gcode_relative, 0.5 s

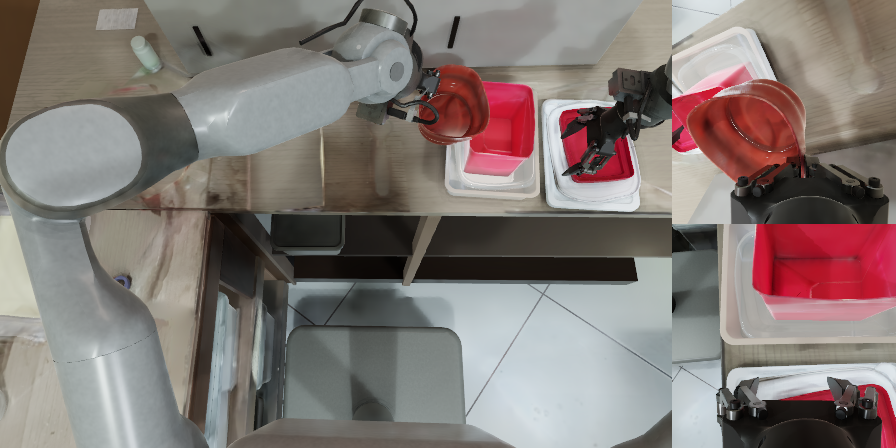R 555 -372 63, 2 25 -97, 100 -9 0, 80. L 629 -96 191, 39 -36 -85, 43 88 -17, 6. Camera 148 4 918, 30 7 -95, 2 -100 -7

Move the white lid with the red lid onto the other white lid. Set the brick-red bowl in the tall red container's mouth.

T1 G91 G1 X34.3 Y25.4 Z-10.2 A14.8 B-1.5 C0.3 S80.2
T2 G91 G1 X0.0 Y0.0 Z0.0 A0.0 B0.0 C0.0 S0.0
